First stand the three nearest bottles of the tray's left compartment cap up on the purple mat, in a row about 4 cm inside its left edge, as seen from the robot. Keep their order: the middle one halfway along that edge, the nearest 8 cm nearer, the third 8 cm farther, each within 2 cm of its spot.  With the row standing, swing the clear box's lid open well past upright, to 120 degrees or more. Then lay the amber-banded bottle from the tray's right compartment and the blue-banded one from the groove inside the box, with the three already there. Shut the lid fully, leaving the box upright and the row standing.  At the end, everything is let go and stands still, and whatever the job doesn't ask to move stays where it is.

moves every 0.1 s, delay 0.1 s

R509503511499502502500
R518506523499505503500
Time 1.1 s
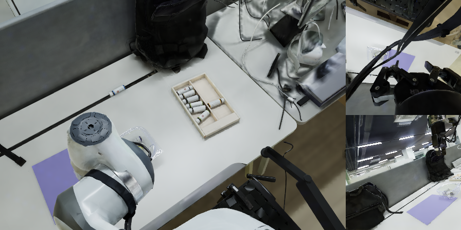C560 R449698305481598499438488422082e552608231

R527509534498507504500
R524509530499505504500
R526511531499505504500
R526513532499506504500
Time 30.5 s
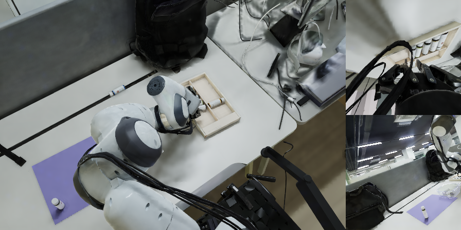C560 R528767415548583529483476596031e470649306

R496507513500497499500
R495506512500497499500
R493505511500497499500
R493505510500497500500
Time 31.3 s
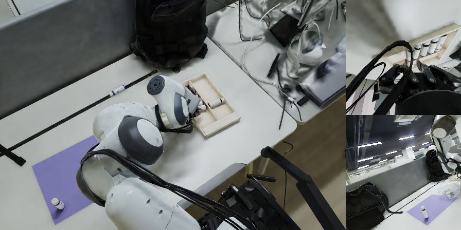C560 R527769418547583530481476595031e471651307

hold
hold
hold
hold
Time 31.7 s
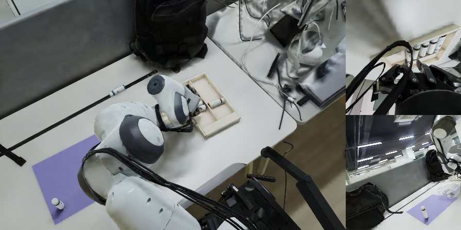C560 R527769419547583531480476595031e472652308

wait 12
R501506498500497500500
R501512497500493500500
R502517497500494500500
R503518498499495500500
R505517500499496499500
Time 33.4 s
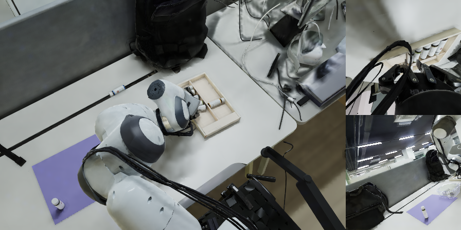C560 R527772418546582533477475594031e472652309

R504516502499497499500
R504512503
R504508504
R504506504
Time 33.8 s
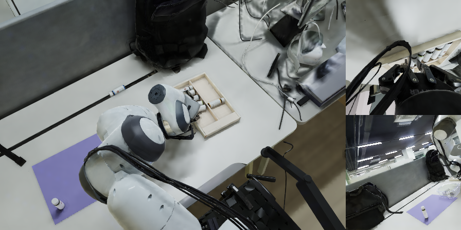C560 R527776417546582534475475594031e472654310

R504505505
R503504504495499499500
R503504502490499498500
R501504499487499497500
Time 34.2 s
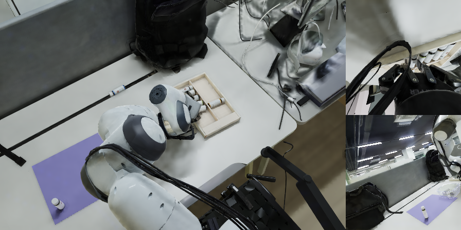C560 R528777417546582533474477594031e472655311

R500503498485500496500
R500502498484500495500
R501502497483500495500
R502501498488500496500
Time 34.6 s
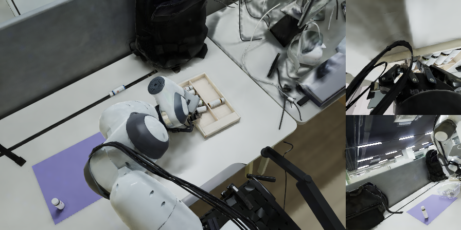C560 R527779417548585521473491596031e474655312

R503500499493500497500
R503500499496500497500
R503500498497500498500
R502499498497501498468
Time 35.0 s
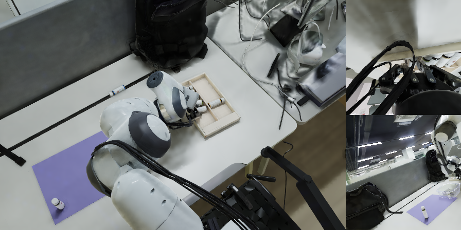C560 R528779417549585516473498596031e475656313

R502499498498501498468
R502499498498501498472
R502499498499500498477
R502499498499500499478
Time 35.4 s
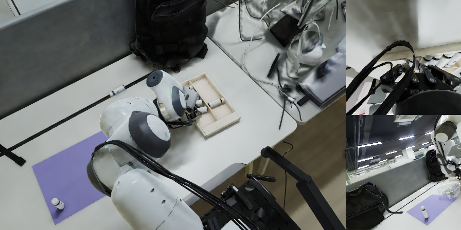C560 R528779417550585515473499596022e475657314

R501500498500500499478
hold
hold
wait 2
R498490498
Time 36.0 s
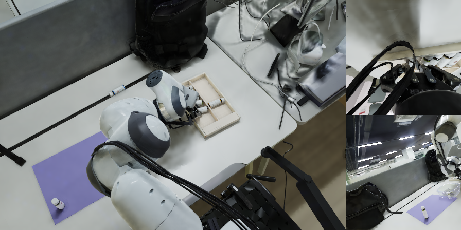C560 R528779417551585514473500596022e474657313

R497480498
R496470498
R495463497
R494469496
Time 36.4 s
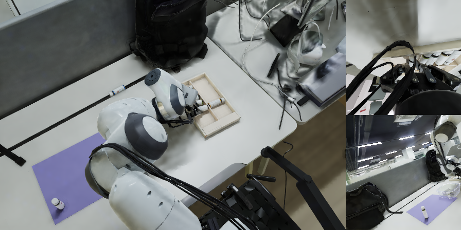C560 R528775417553584515473500596022e473657312

R495478494499501503490
R496487493499501503490
R497491493499500503490
R497493494
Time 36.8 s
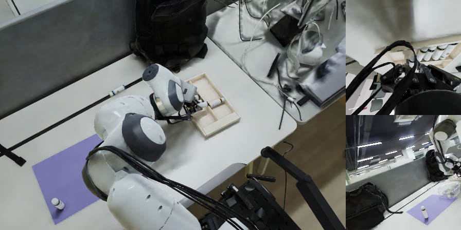C560 R528771418553583514473501596022e473654311

R497493494500500503490
R496493496500500503490
R495494497
R496497498
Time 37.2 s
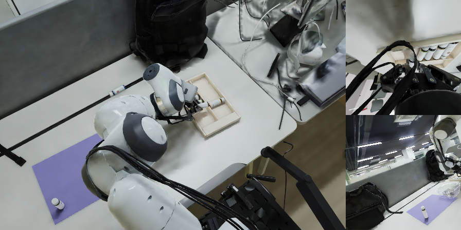C560 R528769416553584514474501597022e473652310

R497500499
R499503500
R500503501
R501503503
